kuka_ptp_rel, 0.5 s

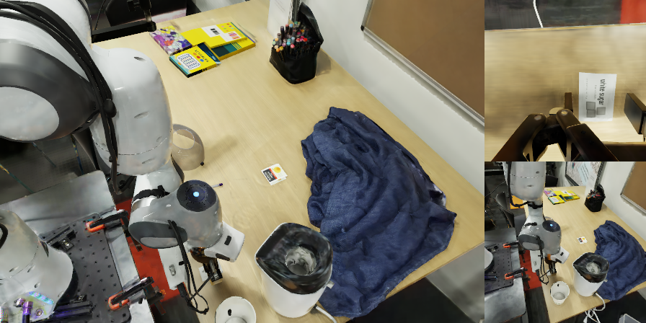R joints -19 31 2 -153 9 184 -22, 357 -118 21, 0 0 -100, 8 100 0, 56. Camera 261 -475 904, 30 55 -78, 88 -47 0

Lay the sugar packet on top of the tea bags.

PTP_REL {A1 -0.39, A2 2.95, A3 0.22, A4 1.54, A5 -0.07, A6 1.42, A7 -0.73}
GRIP(55.7)
